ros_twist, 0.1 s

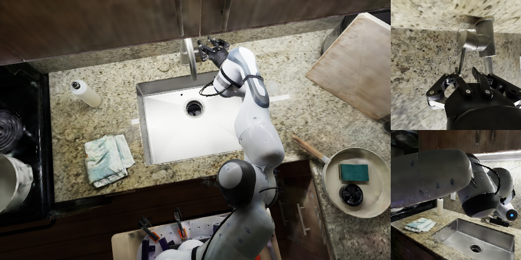R 862 -213 136, 88 39 -27, -35 92 16, 46. Camera 276 -63 1115, 21 -4 -98, -18 -98 0

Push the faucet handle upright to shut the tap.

twist: {linear: {x: -0.005, y: 0.068, z: 0.020}, angular: {x: 0.00, y: 0.00, z: 0.00}}
gripper: {position: 0.046}
